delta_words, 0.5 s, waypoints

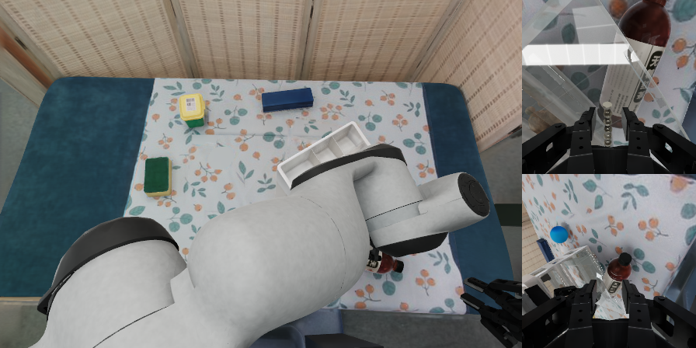R 425 672 31, -50 66 56, -1 64 -76, 30. L 217 743 161, -29 96 1, -7 -1 -100, 31. Camera 845, -1 91 40, 100 1 0

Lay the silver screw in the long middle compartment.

R right 0 tipaway 0 L left 4 down 2 tipaway 0
